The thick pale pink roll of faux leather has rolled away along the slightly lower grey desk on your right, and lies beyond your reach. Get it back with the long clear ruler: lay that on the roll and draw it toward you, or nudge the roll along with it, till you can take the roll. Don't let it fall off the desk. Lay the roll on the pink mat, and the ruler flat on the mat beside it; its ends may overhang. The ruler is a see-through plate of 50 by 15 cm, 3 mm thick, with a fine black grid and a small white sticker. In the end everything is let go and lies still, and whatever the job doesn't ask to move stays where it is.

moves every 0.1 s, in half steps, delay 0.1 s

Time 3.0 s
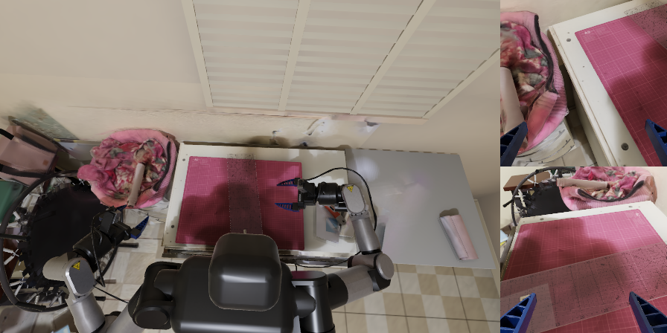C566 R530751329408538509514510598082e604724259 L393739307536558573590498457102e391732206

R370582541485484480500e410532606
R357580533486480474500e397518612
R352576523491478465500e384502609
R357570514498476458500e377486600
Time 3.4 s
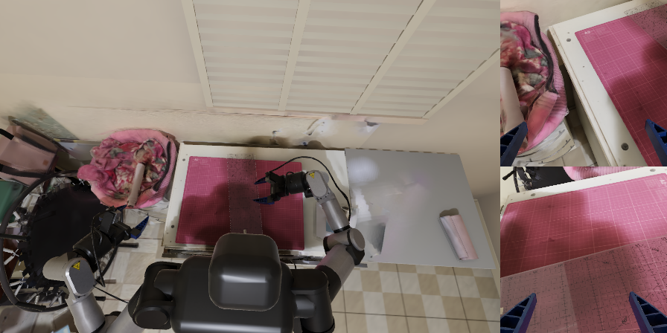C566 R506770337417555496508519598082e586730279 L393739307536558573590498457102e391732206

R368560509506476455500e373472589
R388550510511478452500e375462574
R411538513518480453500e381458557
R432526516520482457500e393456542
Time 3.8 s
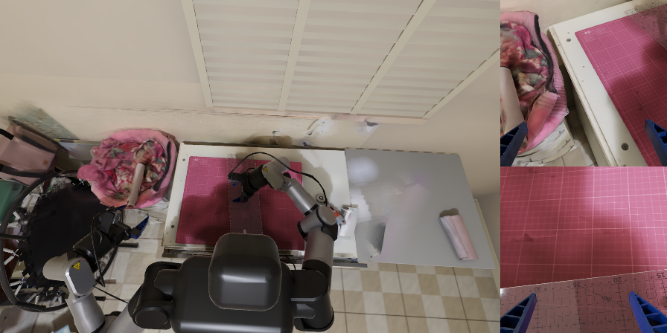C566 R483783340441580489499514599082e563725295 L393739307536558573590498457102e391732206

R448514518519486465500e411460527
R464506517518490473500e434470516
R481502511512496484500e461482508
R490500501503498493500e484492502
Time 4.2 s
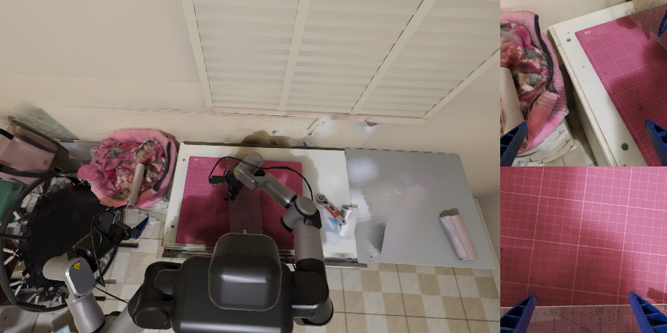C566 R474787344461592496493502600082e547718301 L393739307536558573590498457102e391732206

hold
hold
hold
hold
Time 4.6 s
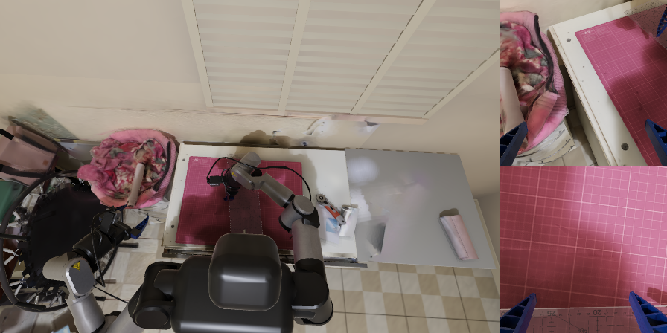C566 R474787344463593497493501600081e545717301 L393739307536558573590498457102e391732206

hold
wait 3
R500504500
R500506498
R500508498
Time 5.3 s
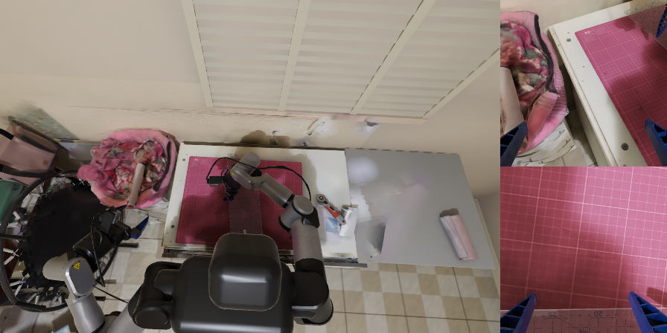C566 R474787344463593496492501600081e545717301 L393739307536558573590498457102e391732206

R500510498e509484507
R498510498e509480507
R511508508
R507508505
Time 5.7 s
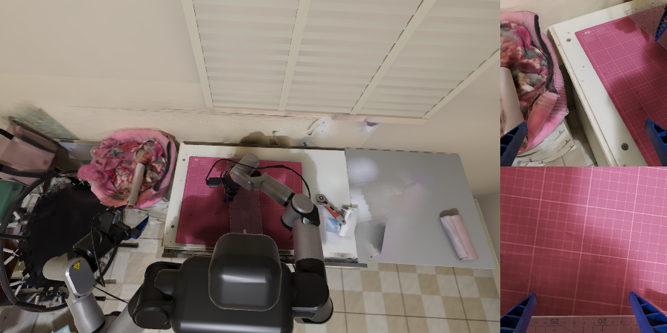C566 R473789343463593496492501600081e545715302 L393739307536558573590498457102e391732206

R503508504
R502510502
R502508500e505488503
R502508500e505486505
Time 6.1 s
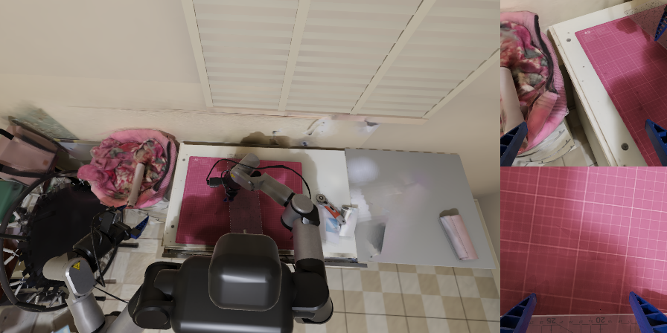C566 R473790343463593496492501600081e545715302 L393739307536558573590498457102e391732206

R509508507
R505508505
R503504504
R500506502
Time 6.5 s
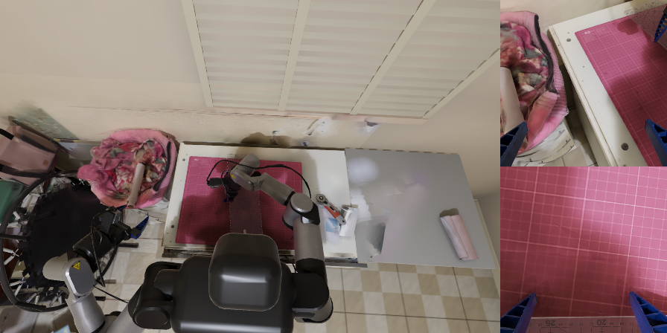C566 R473791343463593496492501600081e546714302 L393739307536558573590498457102e391732206

R500508500
R500508498
R502508500e503492504
R500508500e503492504
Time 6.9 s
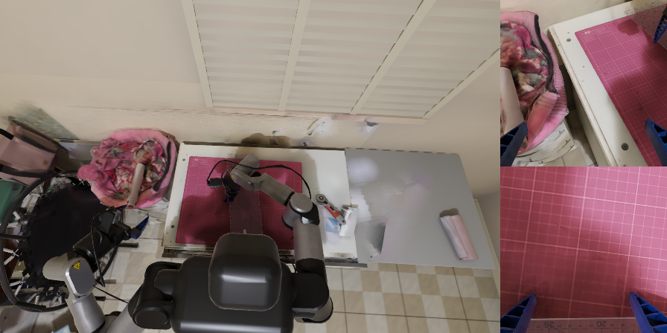C566 R473792343463593496492501600081e545714302 L393739307536558573590498457102e391732206

R507508507
R505508503
R502508502
R502510500
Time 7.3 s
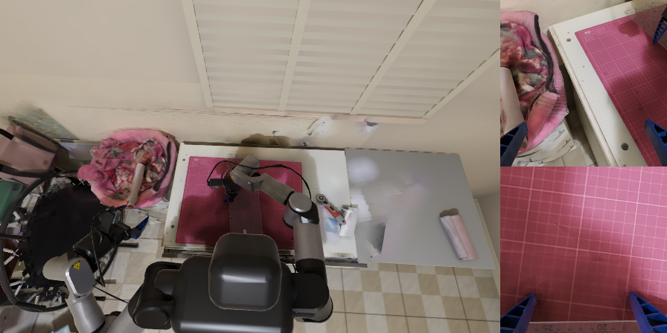C566 R473794343463593496492501600081e545713302 L393739307536558573590498457102e391732206

R500510500
R500510500
R500510500
R502510500
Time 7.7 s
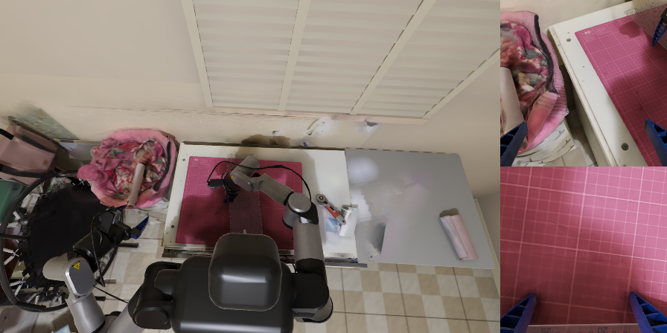C566 R473795344463593496492501600081e545714302 L393739307536558573590498457102e391732206

R500500500
hold
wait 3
R510502497
R521502491
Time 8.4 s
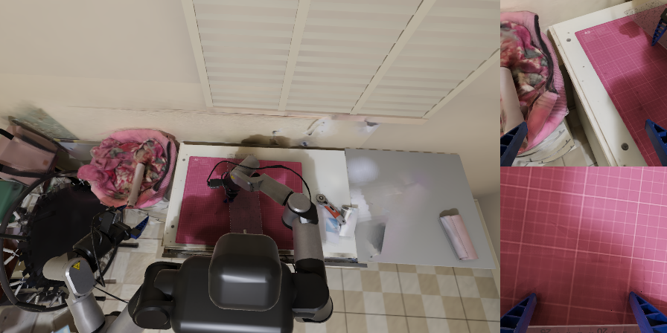C566 R473795344463593496492501600081e545714302 L393739307536558573590498457102e391732206

R527504488
R529504488
R529504488
R531504488
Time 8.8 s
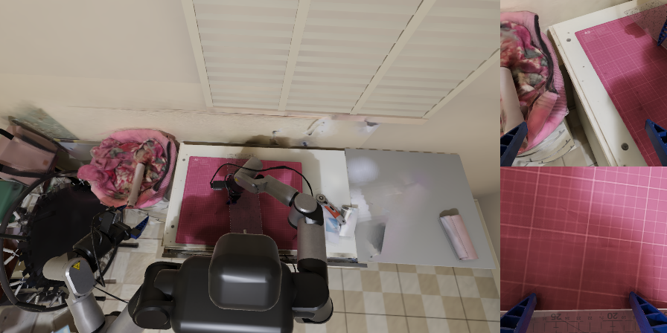C566 R477795341463593496492501600081e551715302 L393739307536558573590498457102e391732206

R533504487
R525504490
R525506490
R529506488
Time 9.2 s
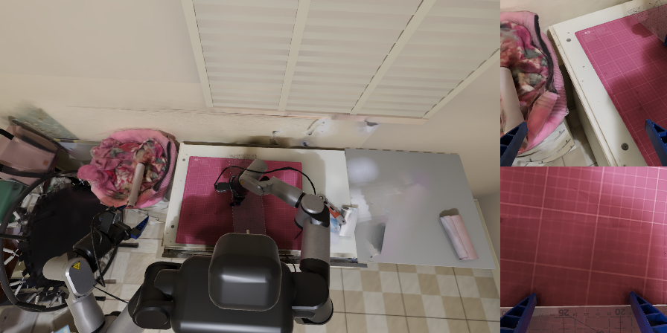C566 R481795339462593496492501600081e557715301 L393739307536558573590498457102e391732206

R535506487
R529506490
R529506490
R533506487
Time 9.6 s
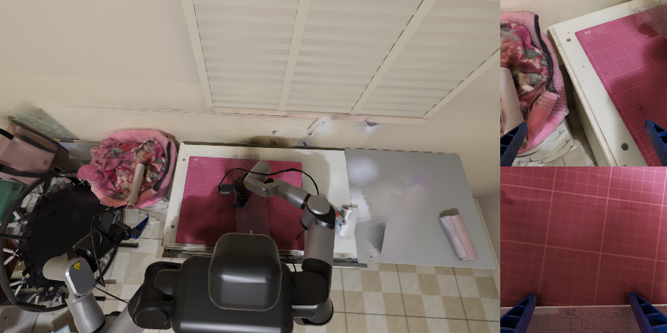C566 R486795337462593496492501600081e562715300 L393739307536558573590498457102e391732206

R536506485
R527506490
R527504490
R533504487
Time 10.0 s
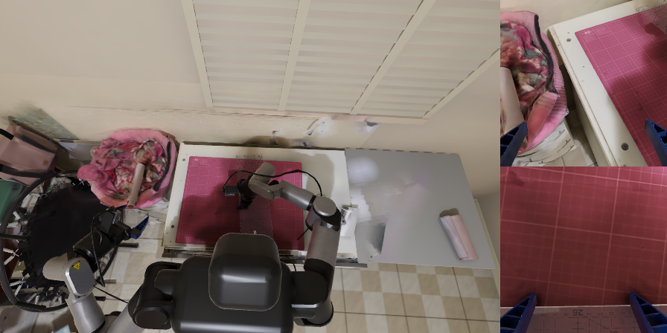C566 R490795335462593496492501600081e567715299 L393739307536558573590498457102e391732206

R536504485
R527504488
R527504490
R531504488
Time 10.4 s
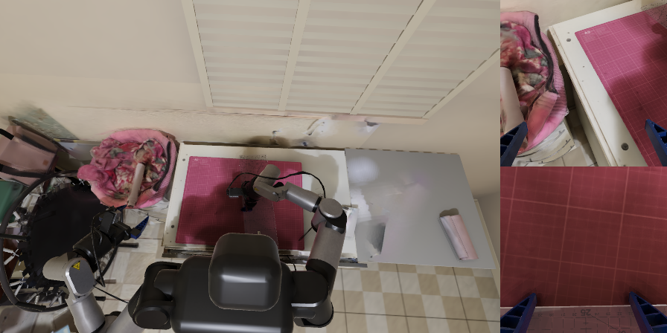C566 R495795333463593496492501600081e572714297 L393739307536558573590498457102e391732206

R535504487
R525508490
R525508490
R530506486
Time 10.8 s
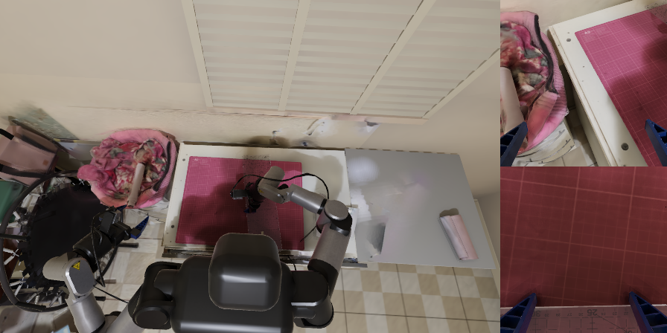C566 R499795331462592497492501600081e576714296 L393739307536558573590498457102e391732206

R538504482
R531504488
R529504490
R531504488
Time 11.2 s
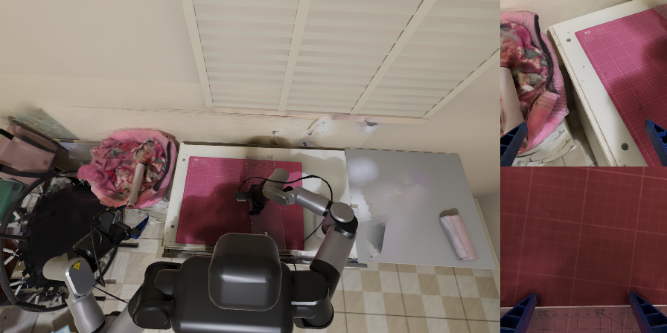C566 R504795329462593496492501600081e581713293 L393739307536558573590498457102e391732206

R532504485
R527504488
R525504490
R525504490
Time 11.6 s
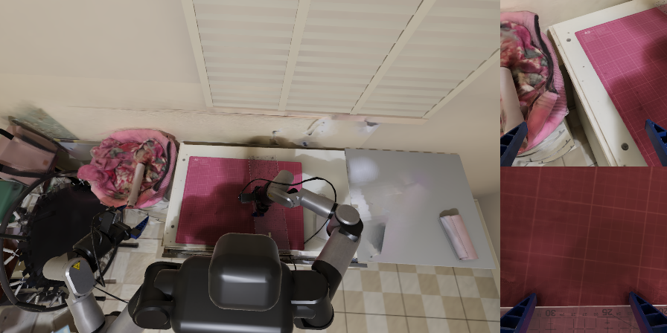C566 R508795327462593496492501600081e585713291 L393739307536558573590498457102e391732206

R525504488
R525504488
R523504491
R517504493
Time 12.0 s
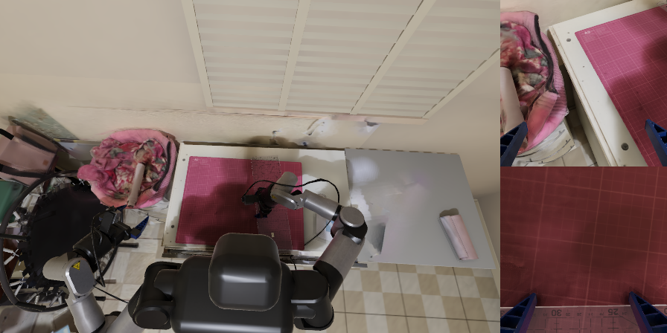C566 R512795325462593496492501600081e588712289 L393739307536558573590498457102e391732206

R515504494
R517502493
R519502491
R517502493
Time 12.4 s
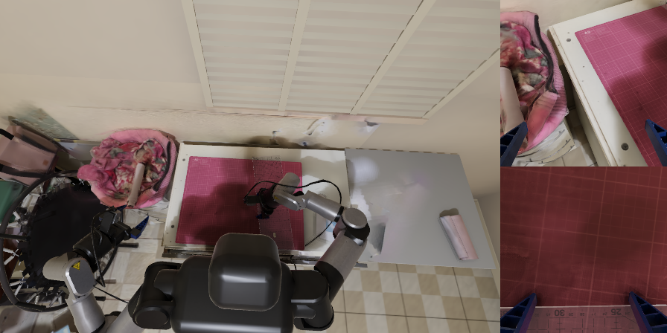C566 R514795324463593496492501600081e589712288 L393739307536558573590498457102e391732206

R513502494
R513502494
R513502494
R514502496
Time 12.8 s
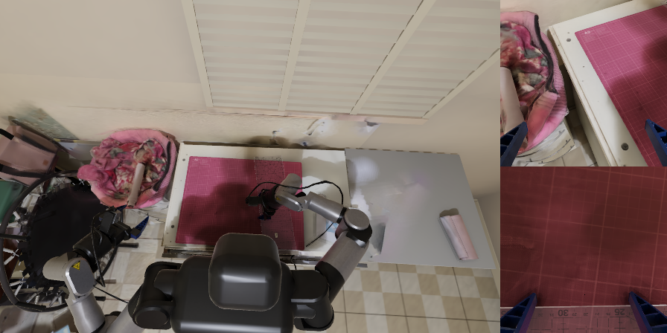C566 R516795323463593496492501600081e591711287 L393739307536558573590498457102e391732206

R514502496
R513502494
R510502497
R510502497
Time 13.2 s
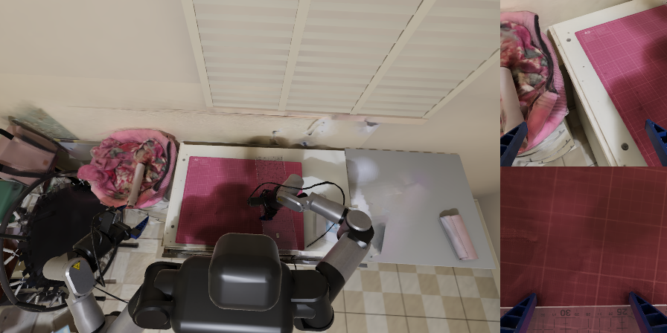C566 R517795323463593496492501600081e592711286 L393739307536558573590498457102e391732206

R511502494
R513502494
R511502494
R512502496
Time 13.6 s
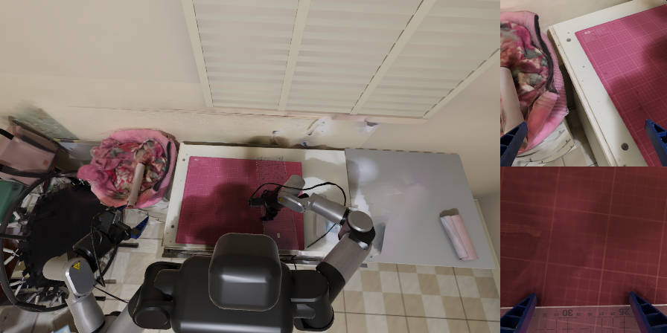C566 R518795322463593496492501600081e593711285 L393739307536558573590498457102e391732206

R510502497
R508502497
R506502499
R506502499
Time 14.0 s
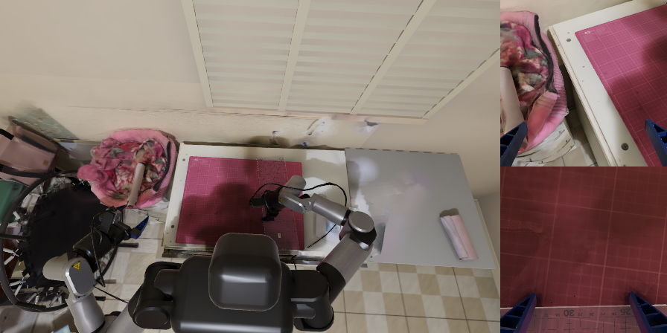C566 R519795322463593496492501600081e594710285 L393739307536558573590498457102e391732206

R500500500
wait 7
R500478488
R499456476
R502454473500508516466
R509466477500518528466
R524478472496524531478
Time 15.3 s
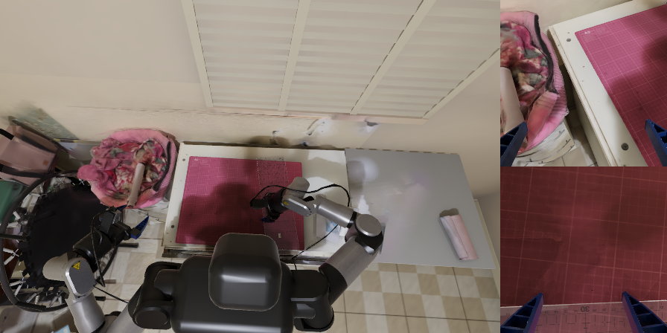C566 R519788317456590497497501600060e599707280 L393739307536558573590498457102e391732206

R520476471496524531495
R522478473498524531500
R522478473498522531500
R524478472496524531500
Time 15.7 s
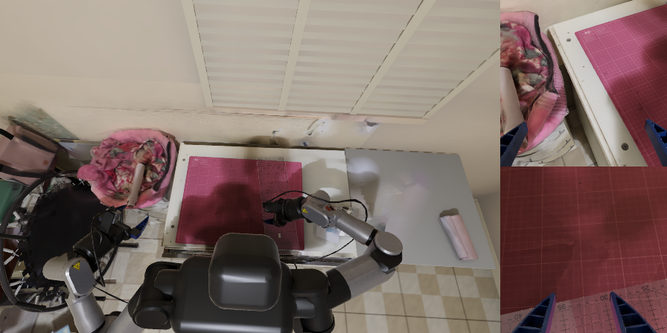C566 R522783312437578505513504599047e610703265 L393739307536558573590498457102e391732206

R522478473496524531500
R522480471496524531500
R522482473494526531500
R524482472494526531500
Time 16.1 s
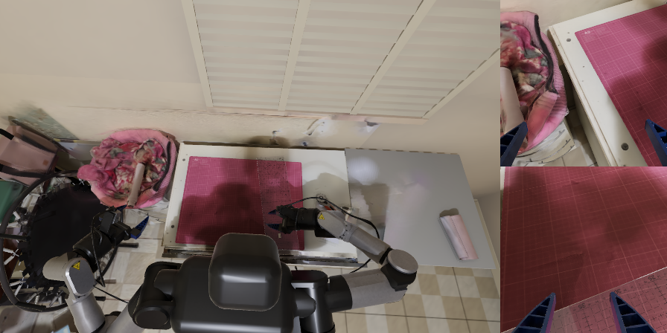C566 R525778307422561515527511596047e615700250 L393739307536558573590498457102e391732206

R524482472496524529500
R524482472494524529500
R524480472494526531500
R523480475494526531500
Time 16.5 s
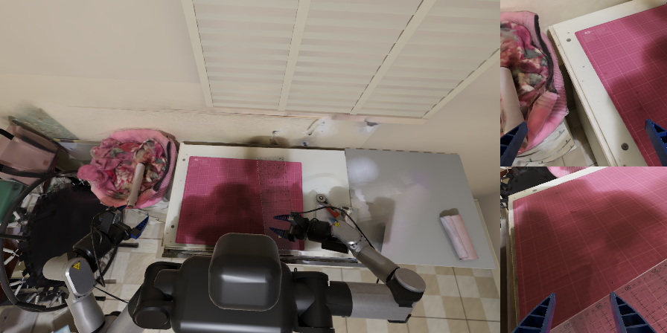C566 R529772302413542527538521590047e616701236 L393739307536558573590498457102e391732206

R522482473494526531500
R523480475496526531500
R523480475496526531500
R523480477496524531500
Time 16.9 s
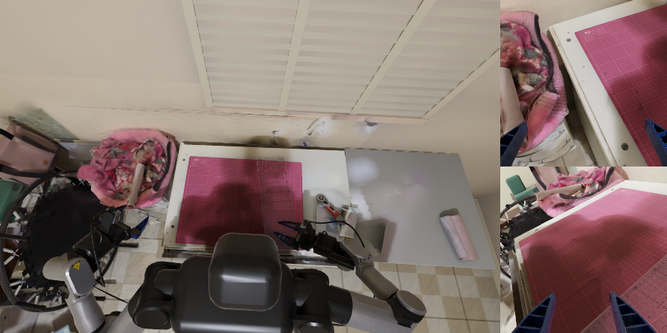C566 R533768297412523541547534582047e614706221 L393739307536558573590498457102e391732206

R523480477496524531500
R514490488497516519500
R506498497499506506500
hold
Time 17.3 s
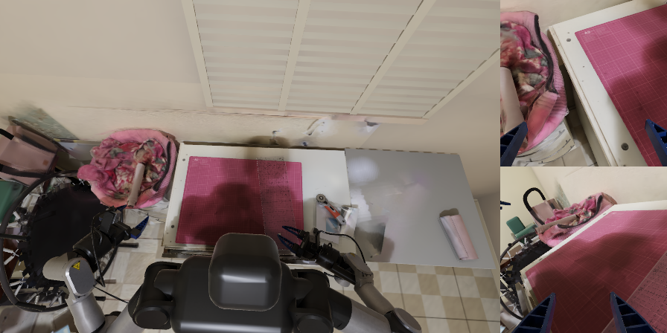C566 R536765293415510551550544575047e610710211 L393739307536558573590498457102e391732206

hold
hold
R501502494493508507500e494502489
R500510474476524528500e476512457
R500524445453546555500e450520418
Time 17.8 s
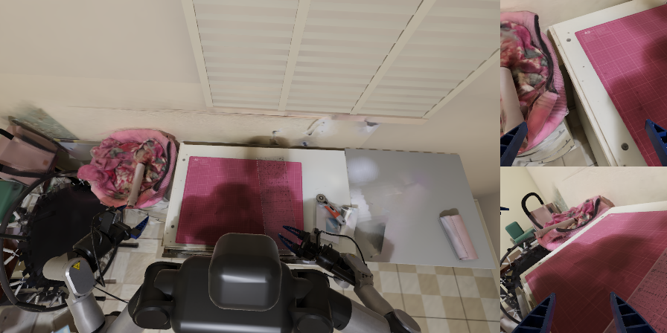C566 R536764292417507555551549571047e607711208 L393739307536558573590498457102e391732206

R510536426438566576500e422518390
R520548412433580584500e398504377
R529556405435588582500e382488382
R528558401441586571500e381472400
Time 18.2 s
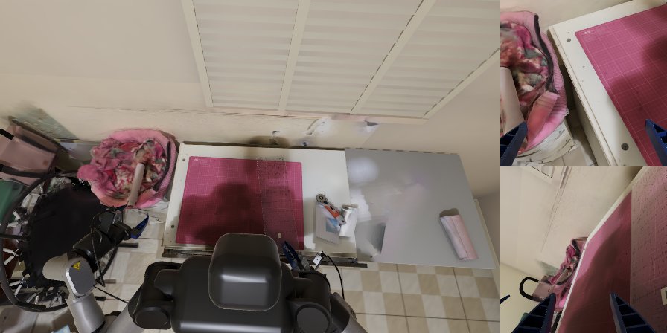C566 R540771279451500587534592518047e592713188 L393739307536558573590498457102e391732206

R521548410455572553500e398466426
R511530438472546532500e433474457
R504514473488520512500e471488484
R501504494496504503500
